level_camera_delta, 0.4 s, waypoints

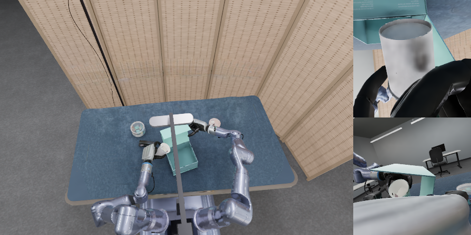R 36 1123 623, -94 -10 -33, -35 30 89, 103, tips -17 67 142, -21 155 144, -31 82 98, -43 82 79, -60 84 69. L -113 1163 504, 79 44 42, -42 -12 90, 63, tips 1 78 136, 12 128 156, 20 80 98, 33 81 79, 48 86 68. Camera 1342, -2 84 54, 100 2 0

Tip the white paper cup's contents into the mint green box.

R500500500500500500500 L546503507503501516497t500500500i500500500
